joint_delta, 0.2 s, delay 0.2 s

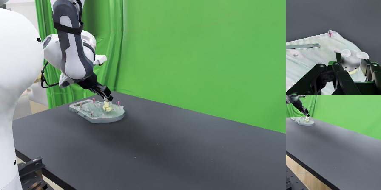R joints 28 33 11 -114 -98 149 -55, 562 377 95, 70 -3 -72, -3 -100 2, 33. Camera -62 -397 418, 70 64 -30, 67 -74 0

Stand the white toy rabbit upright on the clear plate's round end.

R507535495531478487529468
